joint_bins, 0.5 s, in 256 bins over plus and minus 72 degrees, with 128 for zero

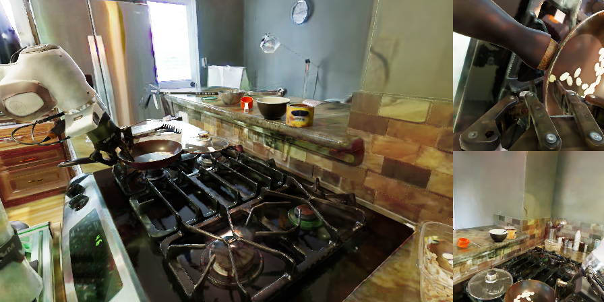R joints -16 -79 76 -175 90 121 50, 304 181 93, 40 15 -90, 83 35 43, 30. Camera 177 -539 384, 52 77 -36, 83 -56 -2

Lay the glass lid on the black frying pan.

122 128 109 134 108 121 121 86
